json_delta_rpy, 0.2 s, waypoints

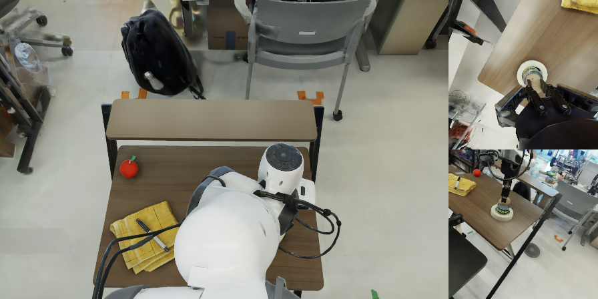R 587 -91 99, 0 0 -100, 76 65 0, 29. Camera 245 2 1034, 51 3 -86, 5 -100 -1

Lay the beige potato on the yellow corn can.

{"arm": {"position": {"x": 2.0, "y": -0.8, "z": -11.9}, "rotation": {"roll": -0.2, "pitch": 0.1, "yaw": 0.1}, "grip": 0.00}}
